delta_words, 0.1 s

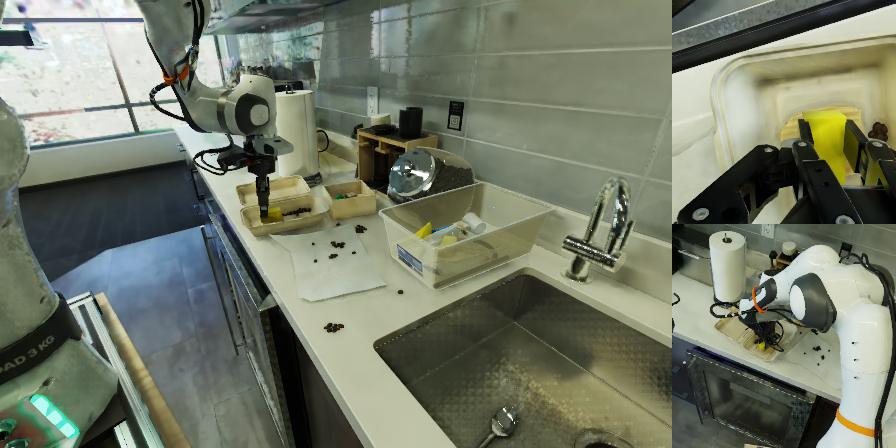R -221 375 832, -10 99 -5, -20 3 98, 28. Camera 593, -3 46 89, 100 6 0

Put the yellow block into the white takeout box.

R right 1 down 2 away 3 tipaway 1 ccw 1 open 17
